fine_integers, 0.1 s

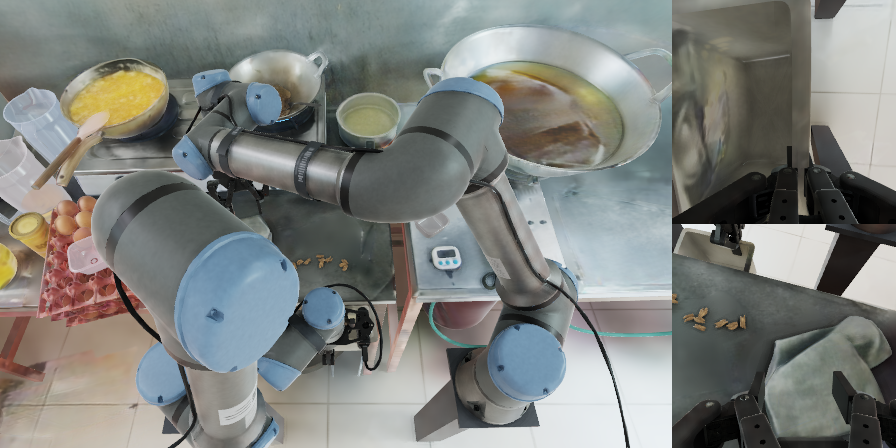R 377 230 143, -44 -9 -89, -26 96 4, 58. L 119 42 -62, 7 0 -100, -100 -1 -7, 5. Camera -166 3 930, 54 2 -84, -1 -100 -3
37709,23045,14268,3684,-26481,373,5774,11934,4243,-6229,-21918,21760,-780,524

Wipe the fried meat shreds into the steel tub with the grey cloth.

35839,27242,5963,4022,-26309,-522,5823,11958,4265,-6248,-21919,21784,-757,27
